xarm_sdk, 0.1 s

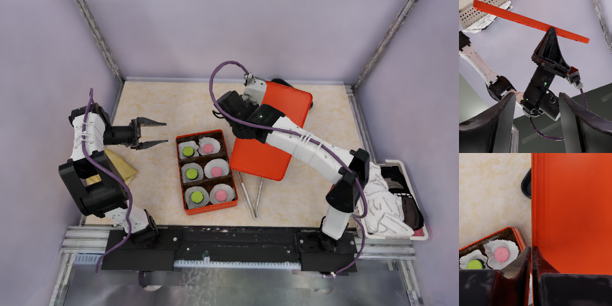R 357 -1 264, 84 -8 -54, -19 -97 -15, 2. L 279 252 269, 30 -88 -37, 87 9 48, 47. Camera -149 42 932, 48 0 -88, 2 -100 1
right.set_servo_cartesian([357.3, -1.1, 264.0, -164.6, -55.9, -24.0])
right.set_gripper_position(21)
left.set_servo_cartesian([278.6, 252.1, 269.3, 127.4, 52.4, 50.1])
left.set_gripper_position(468)

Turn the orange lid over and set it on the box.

right.set_servo_cartesian([345.0, 70.6, 312.6, -151.5, -75.5, -29.0])
right.set_gripper_position(0)
left.set_servo_cartesian([296.9, 246.3, 270.7, 164.5, 68.0, 88.2])
left.set_gripper_position(479)
